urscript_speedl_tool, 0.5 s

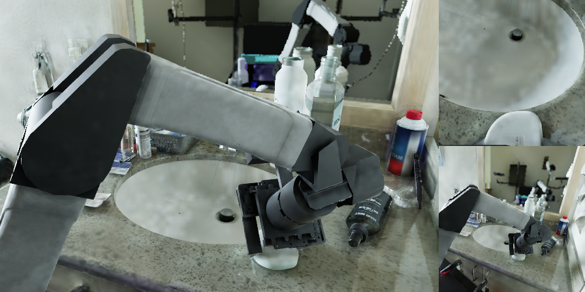R 85 390 453, -19 72 67, 97 3 24, 66. Camera 404, 0 41 91, 100 0 0

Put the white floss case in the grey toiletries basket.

speedl(in_tool([0.023, -0.003, -0.013, -0.04, 0.00, 0.04]), a=5)
rq_move(80)
